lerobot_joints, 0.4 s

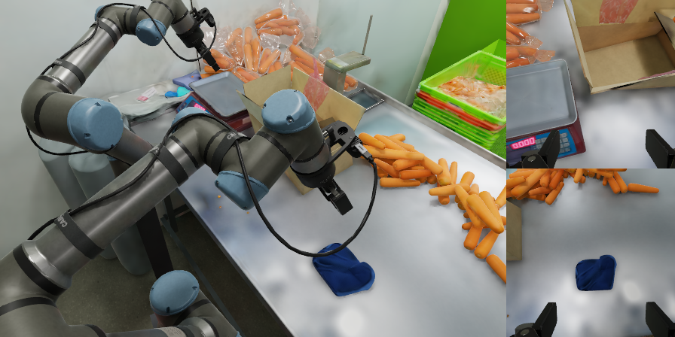R joints -73 -55 -110 -78 84 15, 376 -357 418, 48 1 -88, 0 -100 -2, 88. L joints -44 -55 -112 -82 69 45, 388 373 400, 50 -3 -86, -6 -100 0, 88. Camera -12 -742 991, 33 65 -69, 89 -45 0
{"right_j1.pos": -73.3, "right_j2.pos": -54.7, "right_j3.pos": -110.5, "right_j4.pos": -78.2, "right_j5.pos": 84.1, "right_j6.pos": 15.3, "right_grip.pos": 100, "left_j1.pos": -43.9, "left_j2.pos": -55.3, "left_j3.pos": -112.1, "left_j4.pos": -82.0, "left_j5.pos": 69.5, "left_j6.pos": 45.3, "left_grip.pos": 100}

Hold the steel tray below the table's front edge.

{"right_j1.pos": -73.3, "right_j2.pos": -54.7, "right_j3.pos": -110.5, "right_j4.pos": -78.2, "right_j5.pos": 84.1, "right_j6.pos": 15.3, "right_grip.pos": 100, "left_j1.pos": -37.5, "left_j2.pos": -59.9, "left_j3.pos": -118.8, "left_j4.pos": -70.6, "left_j5.pos": 64.1, "left_j6.pos": 62.9, "left_grip.pos": 100}
